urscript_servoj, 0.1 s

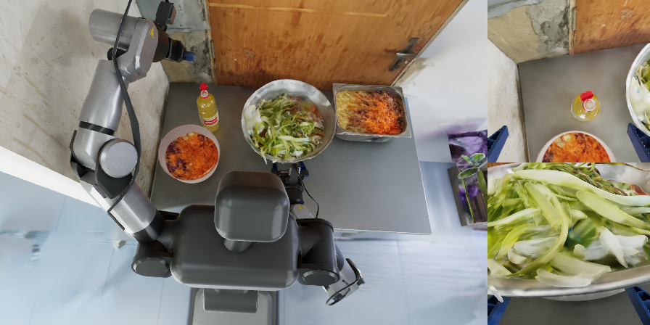R joints 16 -35 29 -122 59 33 -10, 385 -204 60, 96 5 -27, 5 -100 -1, 101. L joints 24 164 39 -53 -30 -71 -92, 538 219 510, 57 -10 -82, -16 -99 1, 101. Camera -41 -11 1164, 34 0 -94, 5 -100 1
servoj([0.2878, -0.6148, 0.5133, -2.1380, 1.0254, 0.5750, -0.1744]) # right
rq_move(0) # right
servoj([0.4265, 2.8582, 0.6781, -0.9321, -0.5193, -1.2441, -1.6124]) # left
rq_move(0) # left

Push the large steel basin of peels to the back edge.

servoj([0.2898, -0.6170, 0.5118, -2.1467, 1.0282, 0.5791, -0.1737]) # right
